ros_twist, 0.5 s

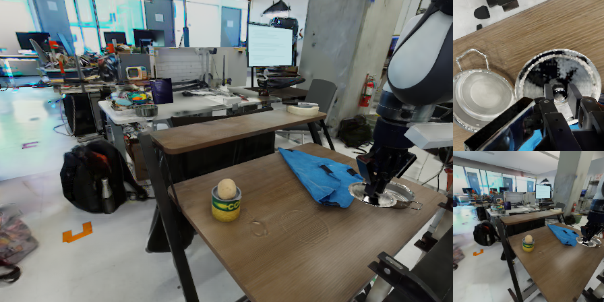R 478 -87 68, 0 0 -100, 27 96 0, 17. Camera 275 438 355, 77 -48 -42, -51 -86 3

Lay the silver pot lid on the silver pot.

twist: {linear: {x: -0.008, y: -0.120, z: 0.003}, angular: {x: 0.00, y: 0.01, z: 0.07}}
gripper: {position: 0.000}
